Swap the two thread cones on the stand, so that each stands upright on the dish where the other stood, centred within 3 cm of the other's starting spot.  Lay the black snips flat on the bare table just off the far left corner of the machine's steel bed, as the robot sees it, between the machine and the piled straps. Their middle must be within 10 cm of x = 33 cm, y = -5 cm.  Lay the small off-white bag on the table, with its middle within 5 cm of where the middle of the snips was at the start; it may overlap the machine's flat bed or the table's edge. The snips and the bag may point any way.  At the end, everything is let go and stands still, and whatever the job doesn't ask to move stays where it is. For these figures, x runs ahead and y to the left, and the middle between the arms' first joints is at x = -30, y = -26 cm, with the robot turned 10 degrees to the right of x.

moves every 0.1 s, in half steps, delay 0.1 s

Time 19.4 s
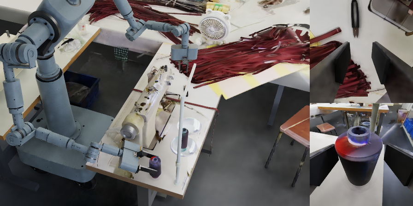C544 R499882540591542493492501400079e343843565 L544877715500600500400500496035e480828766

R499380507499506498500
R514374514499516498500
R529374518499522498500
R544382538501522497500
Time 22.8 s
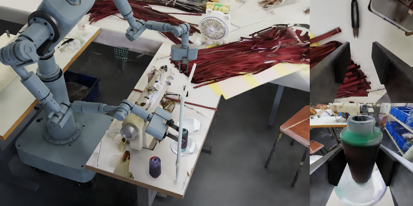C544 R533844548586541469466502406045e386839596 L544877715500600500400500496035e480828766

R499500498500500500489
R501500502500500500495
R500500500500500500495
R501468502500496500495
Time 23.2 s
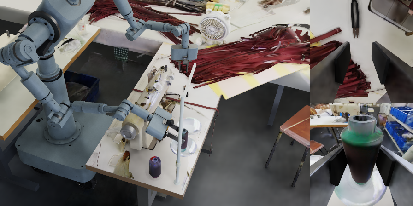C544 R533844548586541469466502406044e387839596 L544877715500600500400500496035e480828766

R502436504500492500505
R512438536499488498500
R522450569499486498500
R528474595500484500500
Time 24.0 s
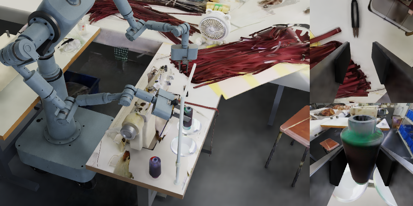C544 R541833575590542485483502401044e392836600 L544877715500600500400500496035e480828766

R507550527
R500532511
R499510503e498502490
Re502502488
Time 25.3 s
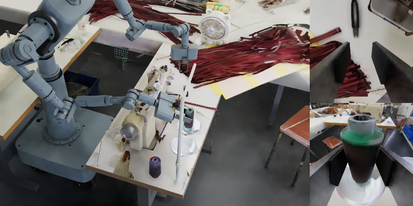C544 R543844582590541487485502401044e389837601 L544877715500600500400500496035e480828766

hold
hold
R500502500500500500537
R500500500500500500537
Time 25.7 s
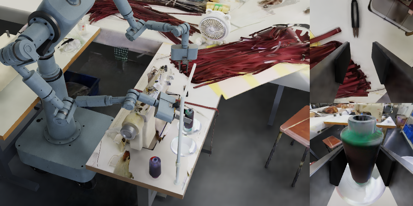C544 R543844582590541487486502401052e389837601 L544877715500600500400500496035e480828766

R500498500500500500519
hold
hold
hold
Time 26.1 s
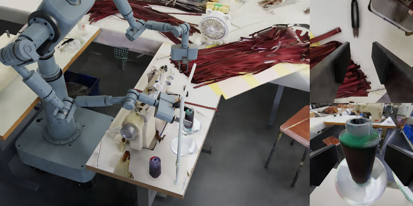C544 R543844582590541487486501401080e388838601 L544877715500600500400500496035e480828766

R463494504500498500500
R427486510
R400484499498498501500
R385482488498496501500
R398494446500496500500
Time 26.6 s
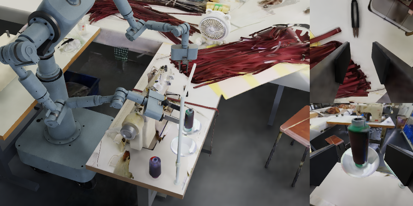C544 R526840582591541489488502401080e376842600 L544877715500600500400500496035e480828766

R414504412
R421508396498498501500
R426506398498496501500
R427520396498496501500
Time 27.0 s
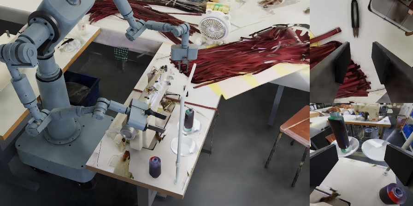C544 R508841565591541492490502400080e358846586 L544877715500600500400500496035e480828766

R430532397
R442568416
R456596434501498502500
R473600459
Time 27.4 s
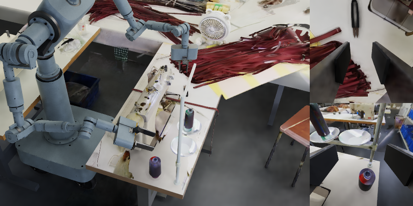C544 R495850545591540493492501400080e342844570 L544877715500600500400500496035e480828766

R487592479
R494552496
R498514501
hold
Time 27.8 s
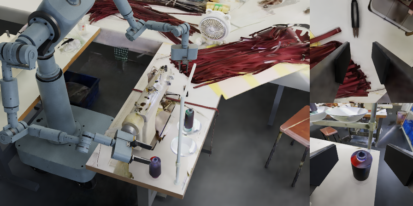C544 R492866541591542494493502400080e336842565 L544877715500600500400500496035e480828766

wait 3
R510524498498500501506
R521550498500500500506
R522558500
R521560498
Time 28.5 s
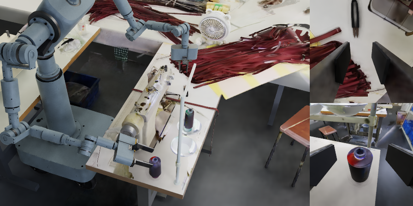C544 R495873541591541494492502400085e338842564 L544877715500600500400500496035e480828766

R519558499
R519556499
R513544501
R509534501
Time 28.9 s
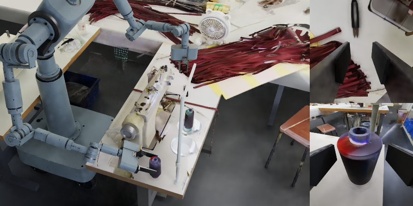C544 R499885541591541494492502400085e342842562 L544877715500600500400500496035e480828766

R506518500
R503504501
hold
hold
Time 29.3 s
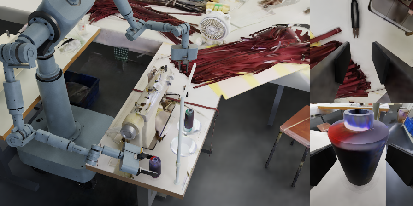C544 R500888540591542494492502400085e343842560 L544877715500600500400500496035e480828766

hold
R500500500500500500495
R500500500500500500495
R500500500500500500489
R500500500500500500489
R500500500500500500489
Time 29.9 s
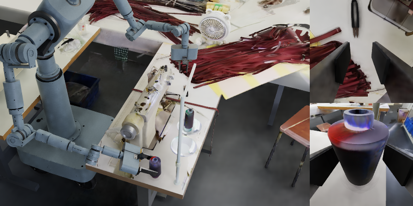C544 R500888540591542494492502400073e343842560 L544877715500600500400500496035e480828766

R500500500500500500489
R500500500500500500489
R499500498500500500489
R500500500500500500489
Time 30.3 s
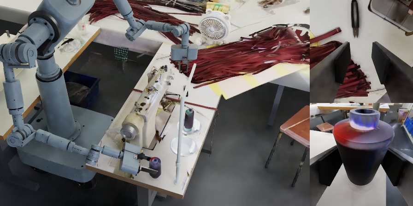C544 R500888540591542494492502400059e343842560 L544877715500600500400500496035e480828766

R500500500498500501495
R500500500500500500495
R500468500500504500495
R500434500500506500505
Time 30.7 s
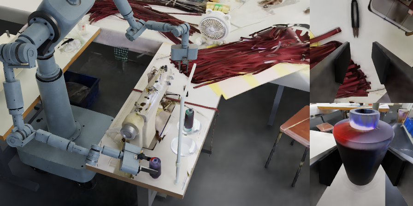C544 R499887540590542493492501400059e344842562 L544877715500600500400500496035e480828766

R501404497499508498500
R499390498499510498500
R501384497499512498500
R501384497499512498500
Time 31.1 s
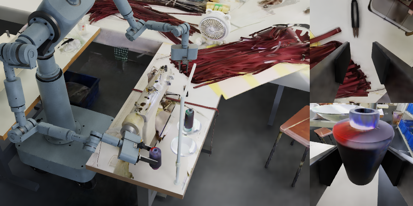C544 R500866540590542488486501401059e346845572 L544877715500600500400500496035e480828766

R504384498501510497500
R508386499499510498500
R536394505499514498500
R564408513499514498500
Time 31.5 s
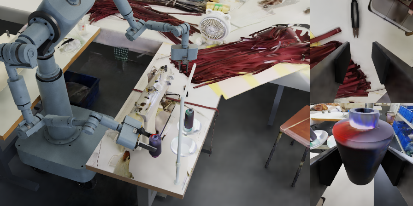C544 R501844540588543480478501402059e356845581 L544877715500600500400500496035e480828766

R589442522499512498500
R606472526501510497500
R605492531502508499500
R599502527500510500500
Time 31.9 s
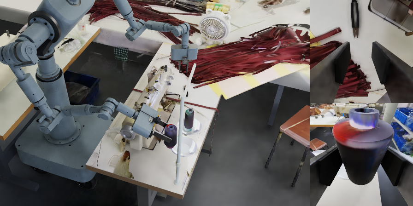C544 R520834545586542472469501405059e378842591 L544877715500600500400500496035e480828766

R566524519500506500500
R533542512
R512528502
R502508499
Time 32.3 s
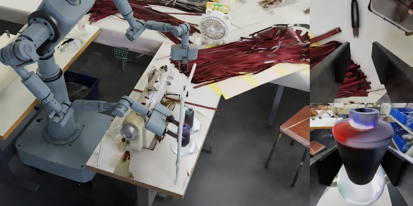C544 R533839549586542470466501406059e388838596 L544877715500600500400500496035e480828766

hold
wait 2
R499518498
R499536498
R497532499
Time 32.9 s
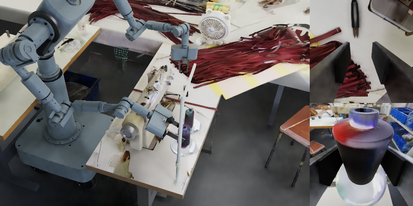C544 R533841548586541470466501406059e387838596 L544877715500600500400500496035e480828766

R498522501
R500510500
hold
hold
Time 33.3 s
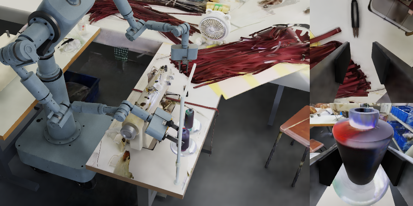C544 R533846549586542470466501406059e386839596 L544877715500600500400500496035e480828766

hold
R500500500500502500520
R500500500500502500520
R500500500500500500506
hold
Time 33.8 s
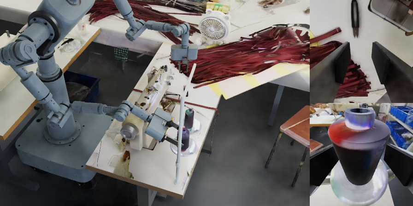C544 R533846548585542469465501406079e386839596 L544877715500600500400500496035e480828766

hold
hold
R468490511502500504500
R434478524503500507500
R411474536505500513500
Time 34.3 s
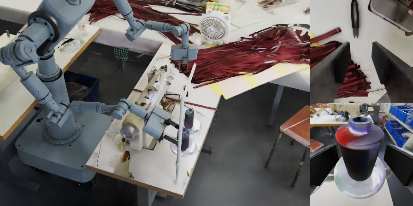C544 R528843550585543469465501406079e384840598 L544877715500600500400500496035e480828766

R397472544507500517500
R394480554508500519500
R397488559510500524500e472506516
R397494559509500527500e482506503
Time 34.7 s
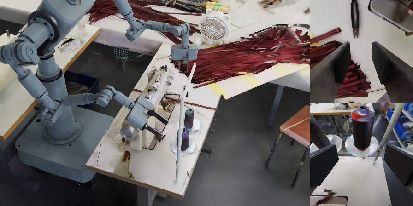C544 R506840561577558473466502406079e376841606 L544877715500600500400500496035e480828766

R399492558508500525500
R401494564510500524500
R402496568510500524500e496500506
R406500571507498523500e491504493
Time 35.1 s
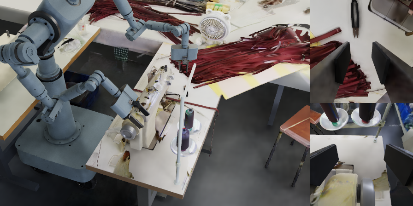C544 R483839575563574478465502406079e373841610 L544877715500600500400500496035e480828766

R408502570506496521500
R410506575508498519500
R414510580508496519500e477504507
R415520582506496521500e488512460
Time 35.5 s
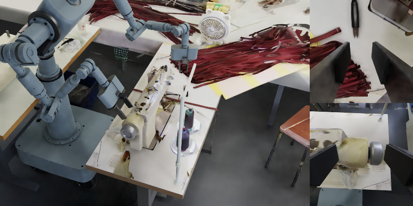C544 R462840591550585484467501406079e370842610 L544877715500600500400500496035e480828766

R419528576504496520500
R435554568503494512500
R448578552500494504500e425518433
R464602538498494501500e387514472
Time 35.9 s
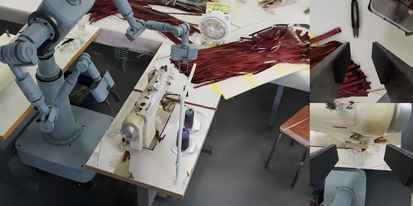C544 R447850607540591489469502405079e365845594 L544877715500600500400500496035e480828766

R483618526498496496500
R490624517498496494500
R493624514496496495500
R492608512
